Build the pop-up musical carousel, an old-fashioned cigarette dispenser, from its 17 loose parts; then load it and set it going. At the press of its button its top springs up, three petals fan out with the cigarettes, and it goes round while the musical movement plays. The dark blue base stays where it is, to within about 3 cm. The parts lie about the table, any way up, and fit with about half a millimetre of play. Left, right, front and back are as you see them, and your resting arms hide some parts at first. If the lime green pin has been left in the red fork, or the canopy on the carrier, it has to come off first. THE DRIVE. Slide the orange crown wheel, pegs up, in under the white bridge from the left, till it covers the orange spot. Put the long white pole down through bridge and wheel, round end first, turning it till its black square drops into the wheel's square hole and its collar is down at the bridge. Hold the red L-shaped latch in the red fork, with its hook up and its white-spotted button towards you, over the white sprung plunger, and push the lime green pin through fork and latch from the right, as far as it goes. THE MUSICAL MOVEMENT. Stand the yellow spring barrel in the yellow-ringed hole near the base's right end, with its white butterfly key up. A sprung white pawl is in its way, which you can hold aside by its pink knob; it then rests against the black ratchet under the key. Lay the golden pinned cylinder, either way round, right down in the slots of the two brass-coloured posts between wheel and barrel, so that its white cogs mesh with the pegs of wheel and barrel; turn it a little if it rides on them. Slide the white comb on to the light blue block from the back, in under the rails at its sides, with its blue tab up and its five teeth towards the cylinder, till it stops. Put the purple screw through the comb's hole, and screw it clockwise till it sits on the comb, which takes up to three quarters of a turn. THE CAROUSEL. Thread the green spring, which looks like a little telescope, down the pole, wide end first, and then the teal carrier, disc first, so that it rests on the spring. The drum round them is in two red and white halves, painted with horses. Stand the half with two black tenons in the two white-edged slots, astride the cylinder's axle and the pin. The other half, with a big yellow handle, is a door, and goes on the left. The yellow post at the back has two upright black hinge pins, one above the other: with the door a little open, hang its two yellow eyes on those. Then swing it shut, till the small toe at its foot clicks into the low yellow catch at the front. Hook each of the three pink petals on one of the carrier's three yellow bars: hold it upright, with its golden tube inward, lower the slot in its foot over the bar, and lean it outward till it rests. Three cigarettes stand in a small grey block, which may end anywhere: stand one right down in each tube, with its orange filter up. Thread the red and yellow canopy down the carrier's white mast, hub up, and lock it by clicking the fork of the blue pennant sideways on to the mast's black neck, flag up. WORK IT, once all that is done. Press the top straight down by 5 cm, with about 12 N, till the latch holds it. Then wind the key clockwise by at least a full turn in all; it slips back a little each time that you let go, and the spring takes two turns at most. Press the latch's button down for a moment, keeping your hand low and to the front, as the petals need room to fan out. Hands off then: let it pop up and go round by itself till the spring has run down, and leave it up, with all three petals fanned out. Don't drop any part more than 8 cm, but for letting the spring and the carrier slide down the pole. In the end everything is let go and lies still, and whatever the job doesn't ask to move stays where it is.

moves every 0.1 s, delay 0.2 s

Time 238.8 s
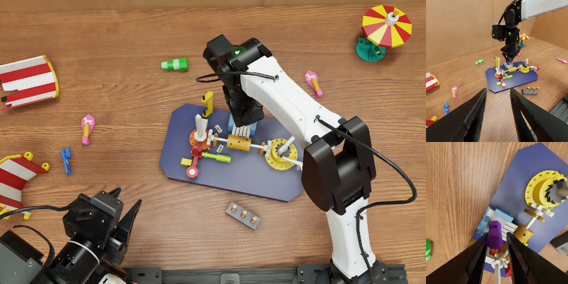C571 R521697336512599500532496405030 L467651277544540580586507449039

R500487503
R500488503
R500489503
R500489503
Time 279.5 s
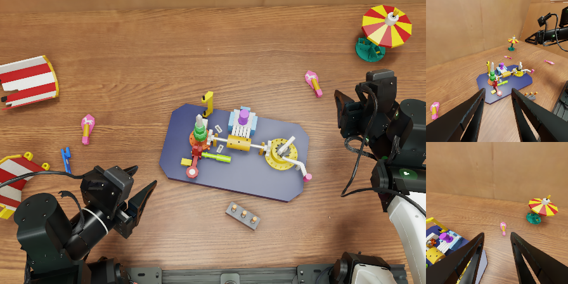C571 R572666337484540590598497519046 L471657285557538573579499439043

R527495526502516500500 L494476477507495509500
R519490514502511500500 L500477491514504510500
R522489519504513500506 L503484499513509508500
R528491531504516500506 L503485501512509508500
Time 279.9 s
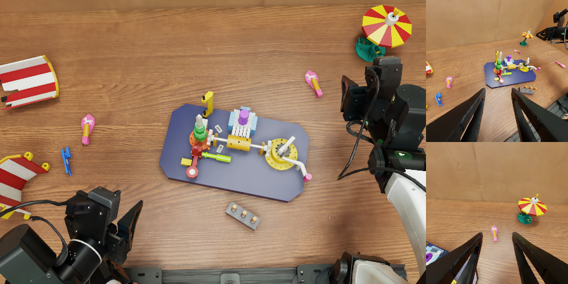C571 R579669345495541591600497507048 L466655276542546578589496455043

R533497537503519500500 L503484502513509509500
R535500538503520500506 L503486501511507508500
R535499538504520500506 L502489501509504506500
R535499537504520500500 L501490501507503505500
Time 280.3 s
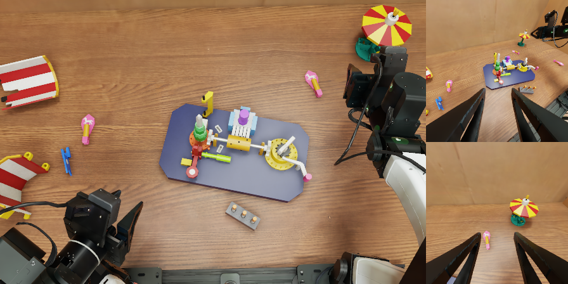C571 R585671355508540591600496493056 L466654276545543578587500450043

R534501536504521500500 L502493500504501502500
R534501536505521500500 L501496499
R534502536505520500500
R533505535505520500500
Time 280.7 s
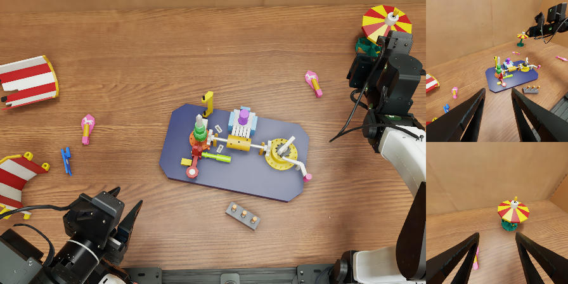C571 R594675367524538589597496476059 L467651277545540580585509448043

R532507534505519500500
R530508531505518500500
R523503522505514500500
R520499519504511500500
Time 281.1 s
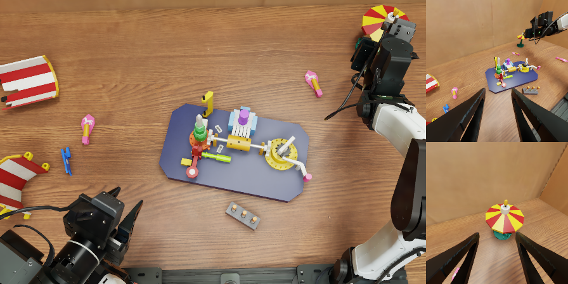C571 R602681378538536585592496461059 L467651277545540580585508448043

R519495519504508500500
R518496519504507500500
R518499516503506500500
R517500513502506500500
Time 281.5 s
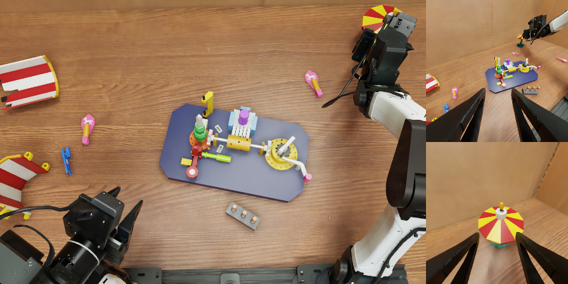C571 R606682384543535583589497455059 L467651277545540580585508448043

R516497512503505499500
R517496510503506499500
R518497509502506499500
R518497509502506500500
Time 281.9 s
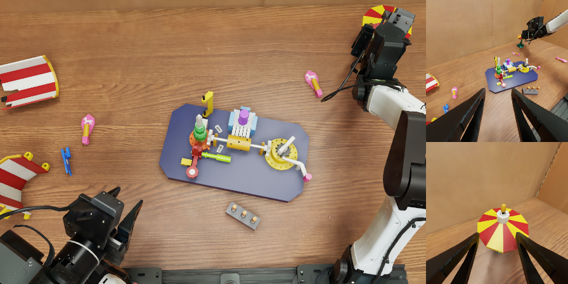C571 R607684387544535583589497454059 L467651277545540580585508448043

R518496509502505500500
R517497506502505500500
R515497504502505500500
R513497503502504500500
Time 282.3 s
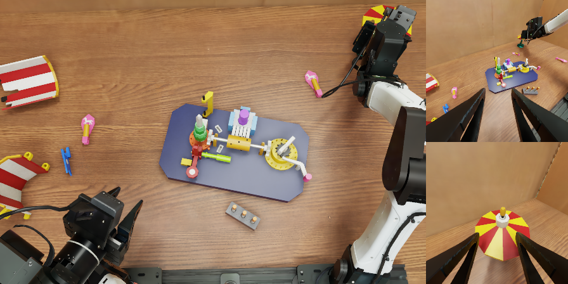C571 R608685389545534583588497453059 L467651277545540580585508448043

R512495503502504500500
R512495503502504500500
R512495503502504499500
R510496501501504500500
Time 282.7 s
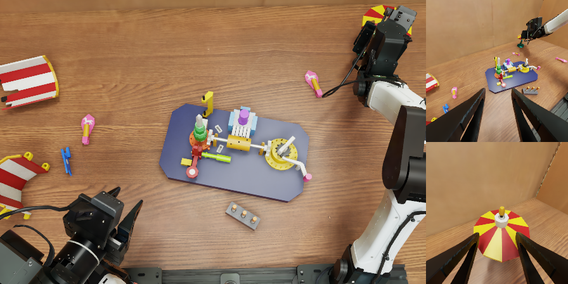C571 R609685390545534582588497453059 L467651277545540580585508448043

R507498500
R503499500
hold
R500502500
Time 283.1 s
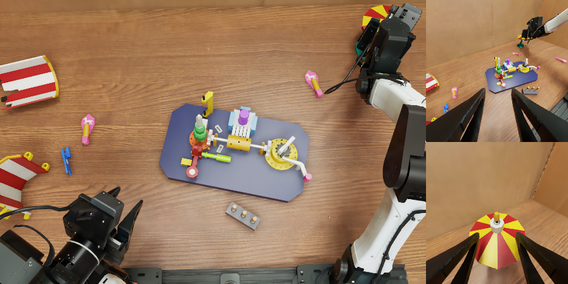C571 R612683390548532581586498450059 L467651277545540580585508448043

hold
hold
hold
hold
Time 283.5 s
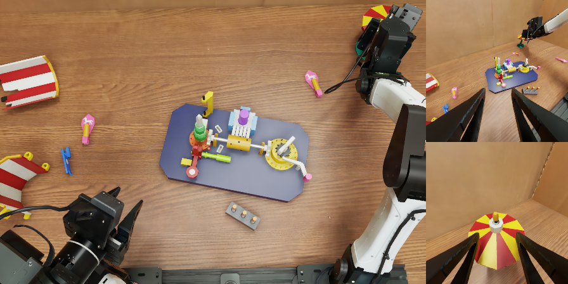C571 R612684390548533581586498449059 L467651277545540580585508448043

R502501504500494499500
R504502507500488499500
R504503510500483499500
R500502512500479499500
R494501515500479499500
R490500515500481498500
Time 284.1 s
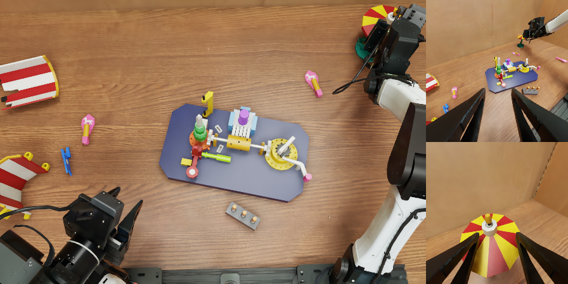C571 R617685391542534584590499456059 L467651277545540580585508448043

R489501514500484498500
R490502512500486498500
R492504510499490499500
R493504509499492499500
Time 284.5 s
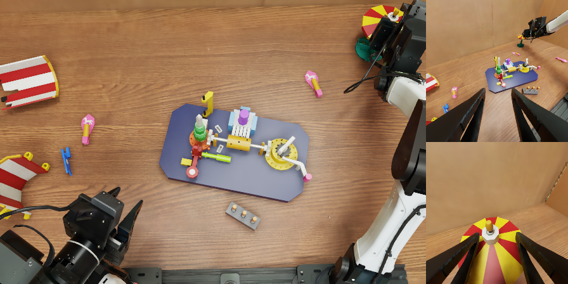C571 R616685395531533589595499468059 L467651277545540580585508448043

R493503508500494499500
R494501506500495498500
R494501503500496498500
R494500502500496498500
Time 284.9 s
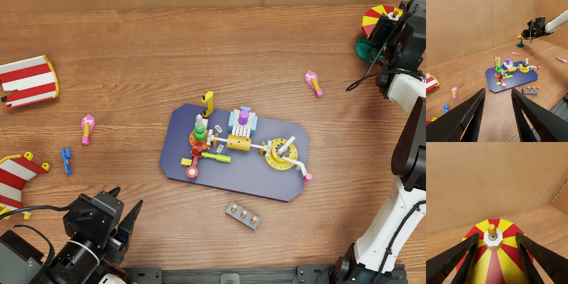C571 R616687397528533590596499471059 L467651277545540580585508448043

R494500502500496499500
R494500502500496499500
R494500502500496499500
R495500502500497499500
R496500501
